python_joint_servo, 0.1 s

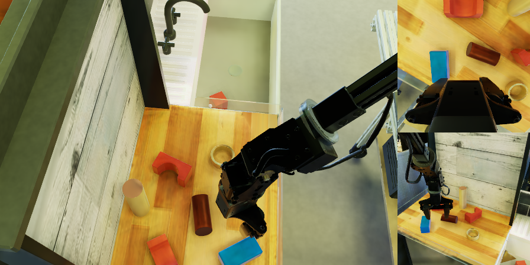R joints 25 23 22 4 39 -12, 300 142 160, 7 6 -100, 56 -83 -1, 45. Camera 332 314 683, 7 -49 -87, -99 -13 0
arm.servo_j([0.442, 0.406, 0.385, 0.069, 0.681, -0.214])
arm.gripper.move(0.045)

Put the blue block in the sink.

arm.servo_j([0.531, 0.447, 0.331, 0.043, 0.729, -0.132])
arm.gripper.move(0.046)
